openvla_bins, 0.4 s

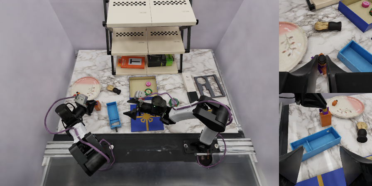R -70 80 877, -97 -16 18, 24 -84 49, 69. L -277 52 928, 46 -67 59, 88 39 -25, 13. Camera 929, 0 -51 -86

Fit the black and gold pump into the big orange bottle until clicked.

138 114 140 123 148 155 214 129 129 128 128 129 129 114
